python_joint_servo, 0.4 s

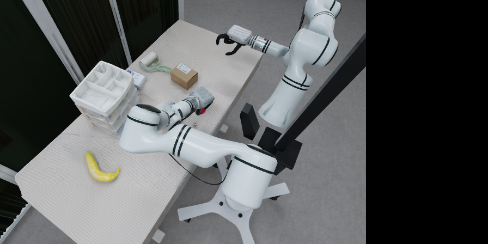R joints 7 -63 2 -92 -85 85 -3, 351 -395 187, 45 51 -73, 85 0 53, 56, tips -19 87 126, -34 133 144, -33 83 87, -45 85 69, -60 80 59. L joints -84 -85 -8 -88 117 25 -3, 268 -86 100, 0 0 -100, -18 -98 0, 22, tips -11 96 115, 6 116 145, 14 81 85, 30 86 76, 47 83 69. Camera 31 413 915, 29 -42 -86, -83 -56 0
right.servo_j([0.129, -1.105, 0.032, -1.597, -1.485, 1.491, -0.058])
right.gripper.move(0.056)
right.move_thumb(-0.019, 0.087, 0.126)
right.move_index(-0.034, 0.133, 0.144)
right.move_middle(-0.033, 0.083, 0.087)
right.move_ring(-0.045, 0.085, 0.069)
right.move_little(-0.060, 0.080, 0.059)
left.servo_j([-1.463, -1.481, -0.143, -1.537, 2.050, 0.442, -0.056])
left.gripper.move(0.022)
left.move_thumb(-0.011, 0.096, 0.115)
left.move_index(0.006, 0.116, 0.145)
left.move_middle(0.014, 0.081, 0.085)
left.move_ring(0.030, 0.086, 0.076)
left.move_little(0.047, 0.083, 0.069)

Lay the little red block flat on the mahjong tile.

right.gripper.move(0.061)
right.move_thumb(-0.019, 0.088, 0.125)
left.servo_j([-1.490, -1.240, -0.057, -1.544, 2.077, 0.567, -0.269])
left.gripper.move(0.010)
left.move_thumb(-0.011, 0.095, 0.116)
